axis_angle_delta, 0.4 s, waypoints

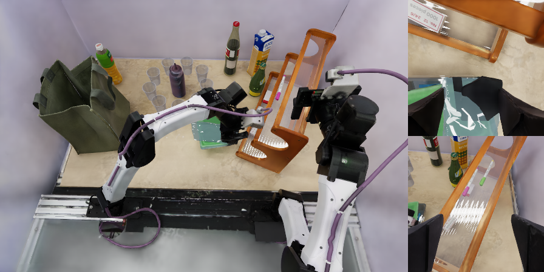R 254 -336 369, 97 -3 -24, 0 -100 9, 90. L 271 -141 115, -5 -55 -83, -100 8 1, 67. Camera -144 -34 890, 46 1 -89, 2 -100 0

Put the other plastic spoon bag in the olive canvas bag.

right rotation: -0.01 -0.83 0.55 0.1
left position: 3.3 7.6 11.7; rotation: -0.33 -0.38 0.87 21.1; gripper: 6.1
